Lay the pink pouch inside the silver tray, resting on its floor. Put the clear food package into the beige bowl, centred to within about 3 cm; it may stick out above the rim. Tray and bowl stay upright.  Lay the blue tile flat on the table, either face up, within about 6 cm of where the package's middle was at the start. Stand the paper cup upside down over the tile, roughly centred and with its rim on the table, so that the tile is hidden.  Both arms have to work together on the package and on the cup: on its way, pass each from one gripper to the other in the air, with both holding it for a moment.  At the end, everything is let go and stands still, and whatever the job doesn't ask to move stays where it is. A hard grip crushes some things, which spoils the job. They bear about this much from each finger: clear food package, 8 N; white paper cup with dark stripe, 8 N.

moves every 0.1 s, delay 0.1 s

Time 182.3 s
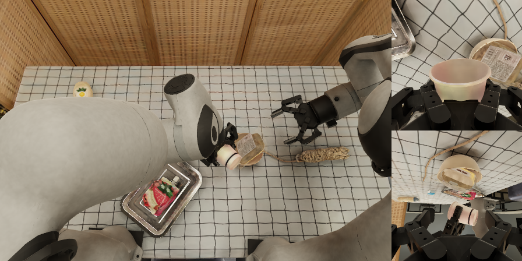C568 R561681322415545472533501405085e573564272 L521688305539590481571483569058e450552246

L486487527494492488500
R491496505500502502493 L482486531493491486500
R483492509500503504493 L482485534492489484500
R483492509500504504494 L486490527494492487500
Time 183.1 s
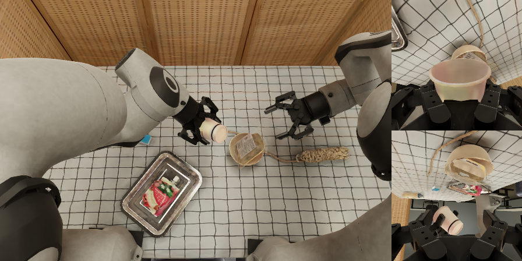C568 R554678326413541475529502404078e572563271 L511678319564574479552479583058e445552249

R467480517498508509500 L489502526494493489500
R465479519498509510500 L489502527494493489500
R460476522498510511500 L488501530493492487500
R466480518499508509500 L488503527494493489500
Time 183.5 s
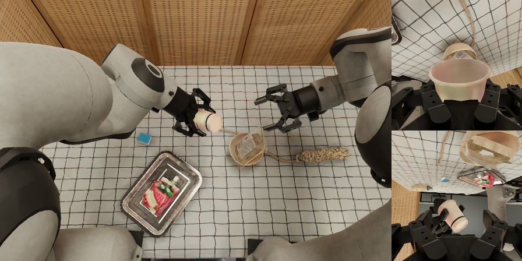C568 R544673331408535481522503402078e571562270 L508675325573566479544479588058e443552253

R464479519499508509500 L487503528494493489500
R463478521498509510500 L487502529494493488500
R460476524498510511500 L486500531493492487500
R467480519498509509500 L488503527494493489500
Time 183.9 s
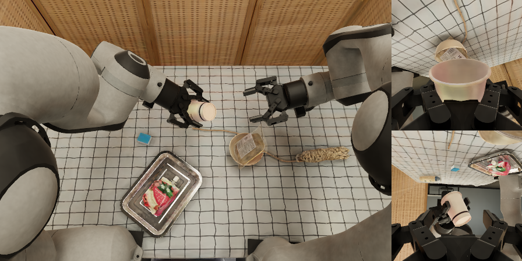C568 R534667337405528487515503401078e569561269 L505672331580556481535481592058e441554259

R466481519498509509500 L487503528494492489500
R465480521498510509500 L487503528494492488500
R461479524499511510500 L486501530493491487500
R467483520499509508500 L487503527494493489500
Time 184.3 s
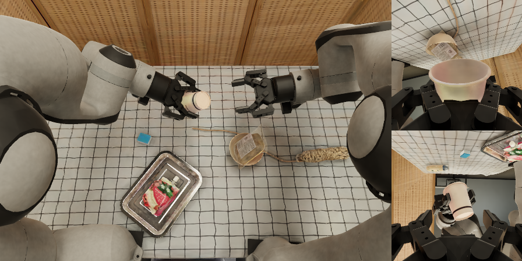C568 R524662342402519493507502400078e567561268 L502669337587546483527484595058e438555264

R468485519499508507500 L486504527494493490500
R471487518499508506500 L487505525494493490500
R473487519499508506500 L489505524494493491500
R476488517499508506500 L490505522495493492500
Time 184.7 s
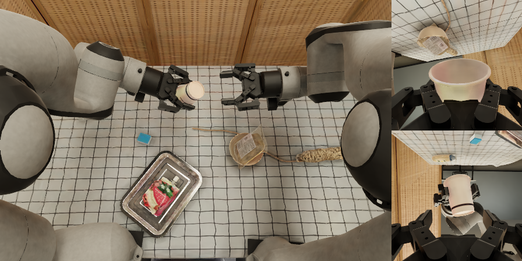C568 R515658346401513499502501400078e565560268 L498667343592536487520486597058e435557269

R479490515499507505500 L491506519495494493500
R485492512499506504500 L492507515496495495500
R488494510499505503500 L493507514496496496500
R489495510499505502500 L493508513496496496500
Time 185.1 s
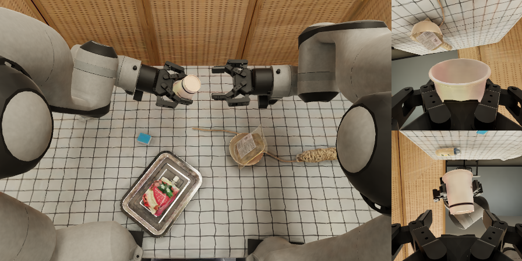C568 R509655348400509502498500400078e564560268 L496666347595531489515488598058e433559272

R489495510499504502500 L493507513496496496500
R488495510500504502500 L493508513495495496500
R487495509500504502500 L493508513495495496500
R488495510500504502500 L493508513495496497500
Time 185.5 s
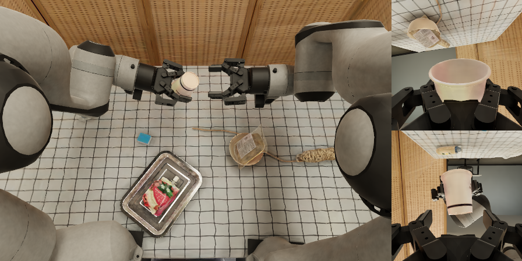C568 R506655349400509503497500400078e563560268 L495665349596527491513489599058e432559273

R491496509500504502500 L493509511496497498500
R494496508500504502500 L494510509496497498500
R496497508500504502500 L495510508497497499500
R497497507500503502500 L496510507497497499500
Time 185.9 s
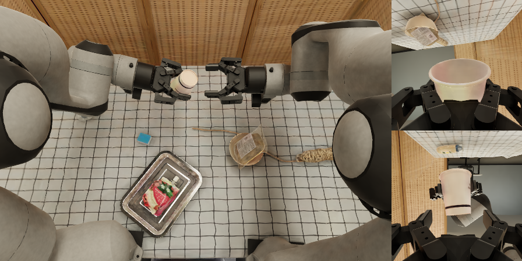C568 R504654350400508503497500400078e562560267 L495665350596526492512490599058e432560274

R497497507500503502500 L496510507497497499500
R497497507500503502500 L496510506497498499500
R498498506500503501500 L496510506497498499500
R499500504 L497508505
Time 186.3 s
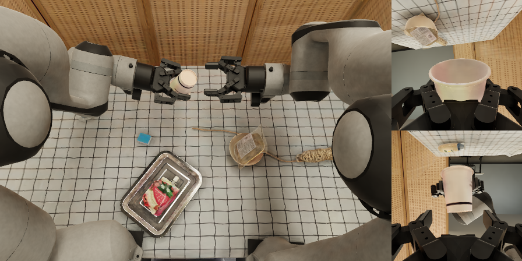C568 R504654351400507505495500400078e562560267 L494666350597525492510491599058e431560275

L499505504
L500501502
hold
L501497499
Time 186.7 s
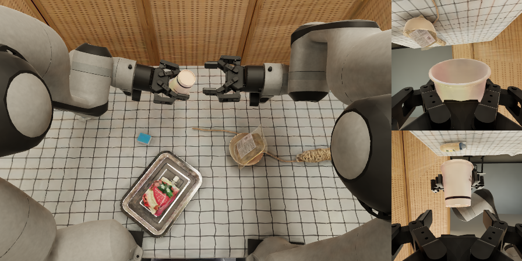C568 R504654351400507507493500400078e562560267 L493668352597524493509493599058e430562278

L501497498
L501498497
L501498497
L501498497
L501498497
L500498498
L500498498
L499498498
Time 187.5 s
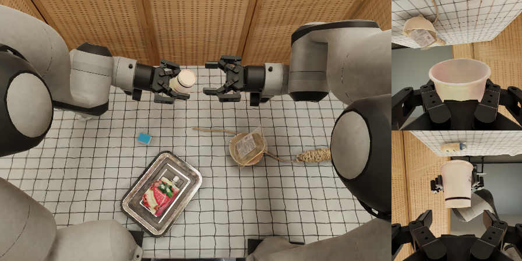C568 R504654352400507507493500400078e562560267 L494668352597524493509493599058e430562278

L499499498
L500500498
L500500497
L500501498
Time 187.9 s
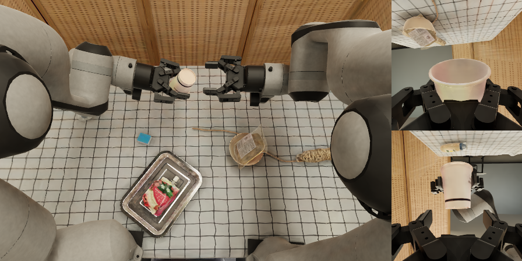C568 R504654352400507507493500400078e562560267 L494667352597524493509492599058e430562277

hold
hold
hold
hold
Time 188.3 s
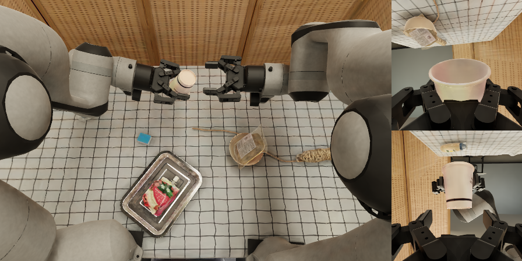C568 R504654352400507507493500400078e562560267 L494667351597524493509493599058e430561277

R492500499
R484501498502501499500
R472502499503501499500
R463504499504501498500
R461504500504500498500
R463505500503500498500
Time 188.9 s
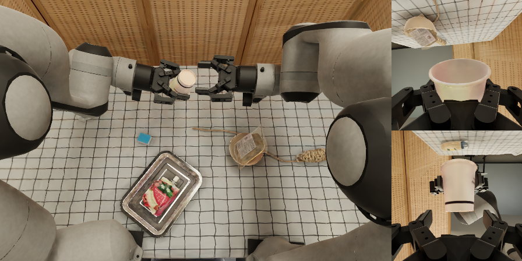C568 R497654352401507508492501400078e560560267 L494667351597524493509493599058e430561277

R470504502
R475504503
R482504504
R485504505
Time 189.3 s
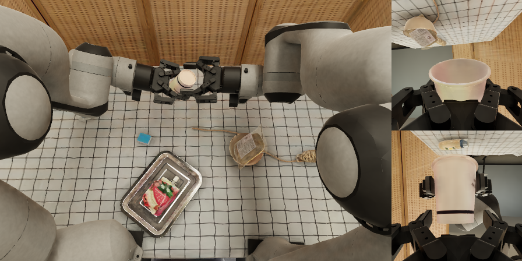C568 R487655351401508508492502400078e557560267 L494667351597524493509493599058e430561277

R491503505
R494503505
R496503505
R497503506
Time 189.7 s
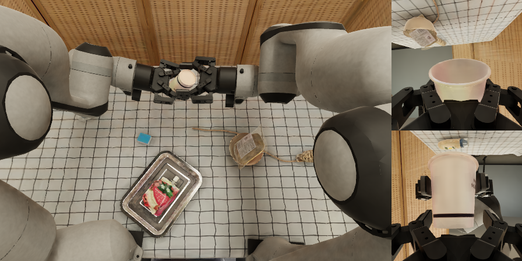C568 R485655351401508508492502400078e556560267 L494667352597524493509493599058e430561277

R497503505
R497503505
R497502504501500500470
R498502504501500500470
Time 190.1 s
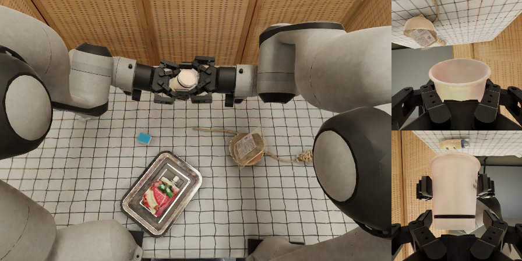C568 R485655351401509508492503400077e556560267 L494667352597524493509493599058e430561277

R499503503500500500473
R500503503500500500488
R500503500
R501502500
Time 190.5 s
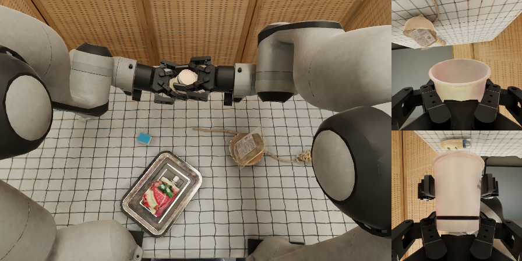C568 R484655352401509509492504400048e556560267 L494667352597525493509493599058e430561277

R502501500
R502501499
R502501499
R502501499
R502501499
R502501499
R502501499
R502501499
R502501499
L500499499500500500527
L500499499500500500527
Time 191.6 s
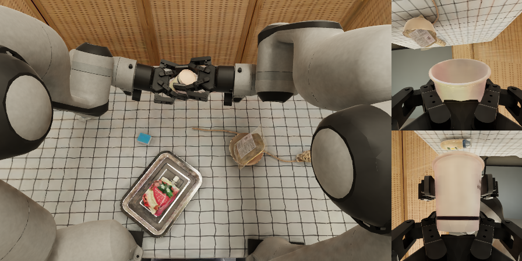C568 R484655352401508509492504400048e556560268 L494667352597525493509493599059e430561277

L499499499500500500525
L499500499500500500513
R498496498
R497495498
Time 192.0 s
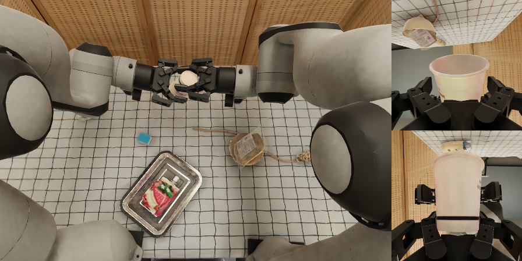C568 R485657353401509509491503400048e556561269 L494667352597525493509492599085e430561277

R497494499
R497494499
R498495498
R499496498
R500497498
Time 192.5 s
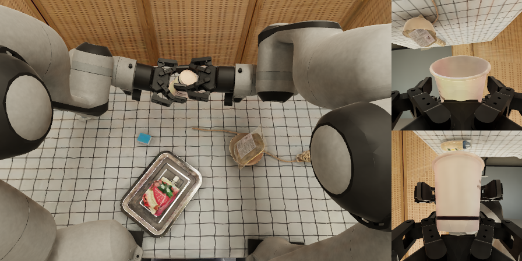C568 R484656353401509508492504400048e556561268 L494667352597525493509492599085e430561277

R500498498
R500499498 L493498499
R500500498 L486496500
R500501498 L472493501
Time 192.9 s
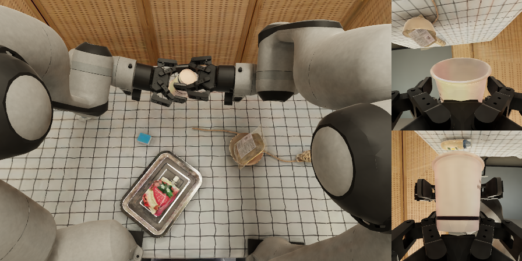C568 R484655353401509508492505400048e556560268 L493667352597524494509492599085e430561277

R500501498 L460490502
R500501498 L462491501
R500501498 L458487503
L458485503
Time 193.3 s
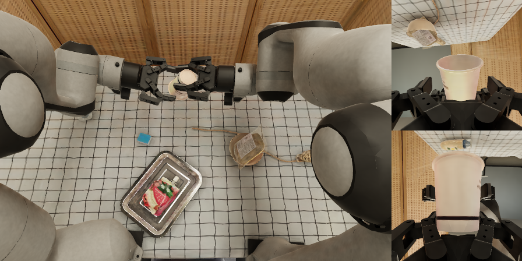C568 R484655352401509508492504400048e556560268 L484665352597524495507492599085e428561275

L467488502
R495503496499500499500 L470482503
R489507493499500497500 L472476502
R478515487499500494500 L478475501498502502500
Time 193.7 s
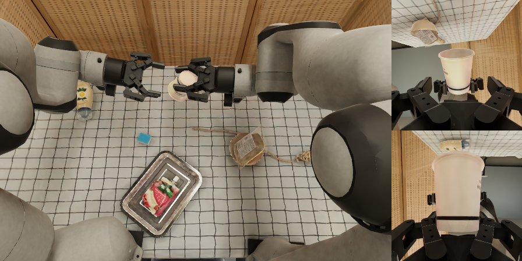C568 R484656352401509508493504400048e556560268 L474660353597523495507491599085e426560273

R469522483499500491500 L482477501498502502500
R469521484499501491500 L487484500498502502500
R467521483499502492500 L492492499498502502500
R467521484499503492500 L495498499498502502500
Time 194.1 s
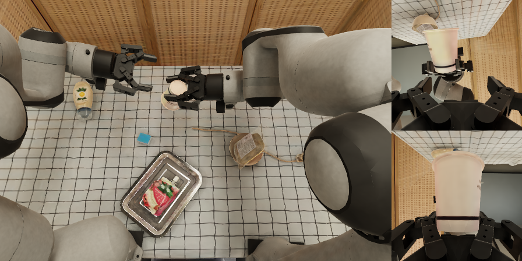C568 R476661346401516504496502400048e553560267 L470653354597523495508490599085e426559270

R468523485499504491500 L496501499498502502500
R467524484499503491500 L496501499498501502500
R465525483500503490500 L496501499498501502500
R466525484500503491500 L496501500
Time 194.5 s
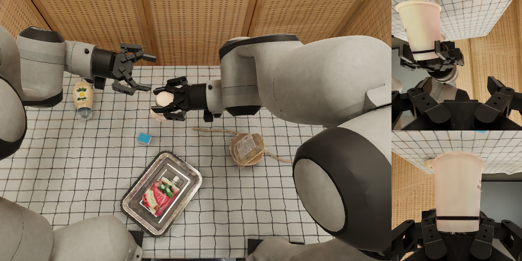C568 R466668339403525504496500400048e549560265 L469653353597524494508491599085e426558270

R466527484500503491500 L497500501
R466529484500503491500
R468530486500502491500
R477525492500502494500
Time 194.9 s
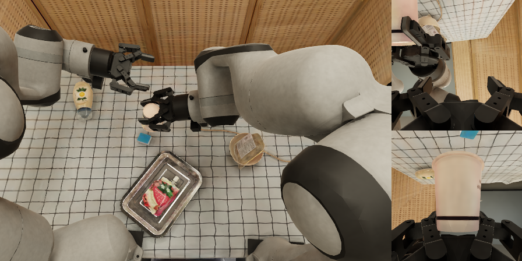C568 R456674332406535504496500400048e545560263 L468653353597525494509492599085e425558270

R480525496500502495500
R483525501500503496500
R483526503500503496500
R482525504501502496500
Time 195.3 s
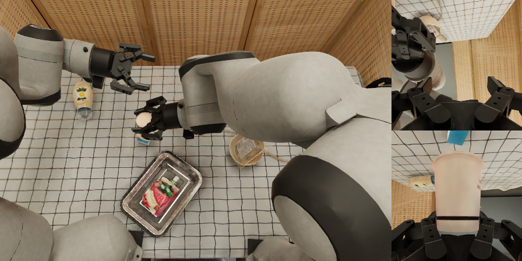C568 R452679327408540503496498400048e542560263 L468653353597525493509492599085e426558270

R481523505501502497500
R483519507502502498500
R485518508502502499500
R488518509502502499500
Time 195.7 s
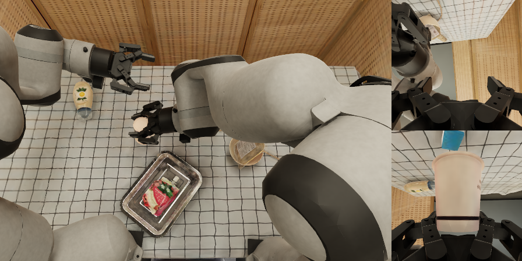C568 R449682325410543503496498400048e540561264 L468653353597525493509492599085e425558270

R489518509502502499500
R488519509502503499500
R488518508502503499500
R488516508
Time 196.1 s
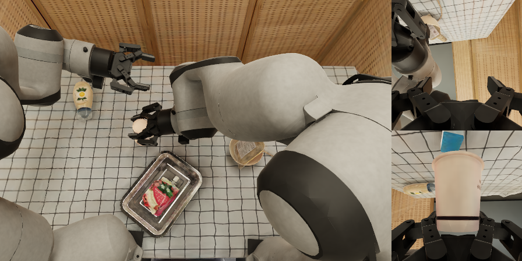C568 R448685325410543503496498400048e539562266 L468653353597525493509492599085e425558270

R489514509
R491511510
R491510510
R492510510
